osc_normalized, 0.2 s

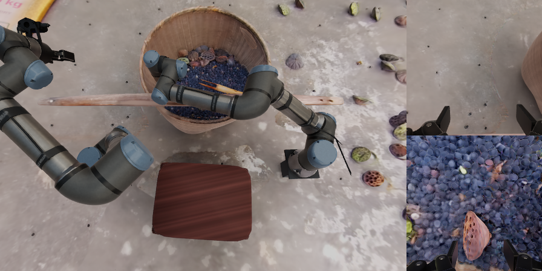R 426 190 255, 1 -14 -99, -94 -33 4, 64. L 374 579 619, 47 0 -88, 1 -100 1, 88. Camera -227 19 1324, 34 -1 -94, -3 -100 0

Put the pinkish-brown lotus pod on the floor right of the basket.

[-0.001, -0.012, -0.068, 0.001, 0.007, 0.000, -0.44, 0.000, 0.000, 0.000, 0.000, 0.000, 0.000, -1.00]
